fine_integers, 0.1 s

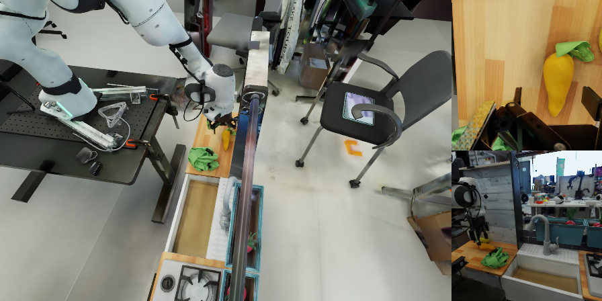R 615 73 63, -2 0 -100, 98 18 -1, 71. Camera 738 -485 817, -10 52 -85, 98 20 0
61490,7274,6254,-20024,-24021,105,7053

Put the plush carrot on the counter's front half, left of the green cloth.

62702,7134,3776,-20104,-24111,-52,7011
